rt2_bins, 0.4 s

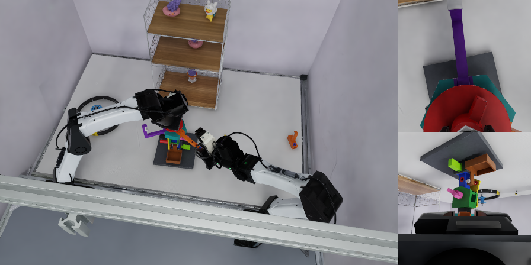R 192 -101 170, 48 73 -49, -84 55 0, 29. L 264 13 220, 47 -10 -88, -20 -98 1, 26. Camera -390 -180 1202, 53 7 -84, 15 -99 1

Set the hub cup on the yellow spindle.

0 128 128 128 128 128 128 178 128 128 128 128 128 128 255
